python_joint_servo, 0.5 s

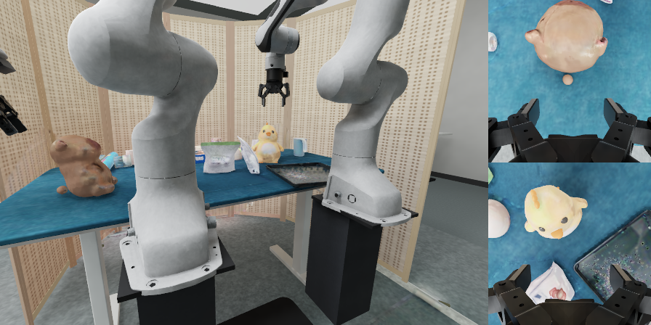R joints -3 -9 0 -129 0 120 0, 493 -277 288, 1 -1 -100, -74 -67 0, 85. L joints 35 7 19 -121 -20 108 101, 336 596 204, 6 -42 -90, -99 -14 0, 70. Camera -437 277 251, 89 -39 -22, -40 -92 1
right.servo_j([-0.052, -0.165, -0.002, -2.256, -0.004, 2.100, -0.005])
right.gripper.move(0.085)
left.servo_j([0.616, 0.127, 0.325, -2.117, -0.356, 1.889, 1.766])
left.gripper.move(0.070)

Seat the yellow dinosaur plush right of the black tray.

right.servo_j([-0.078, 0.093, 0.000, -2.064, -0.004, 2.158, -0.364])
